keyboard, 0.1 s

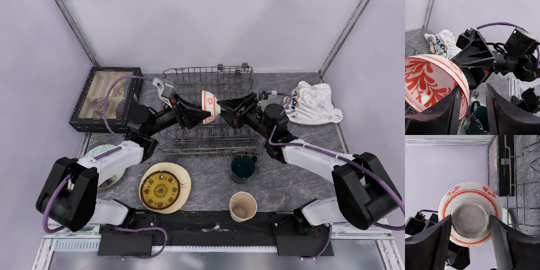R 52 612 457, -67 7 74, 7 100 -3, 51. L -10 570 413, 90 -18 39, 27 -46 -84, 30. Camera 853, -2 87 49, 100 3 0

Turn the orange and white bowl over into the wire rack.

R> x41
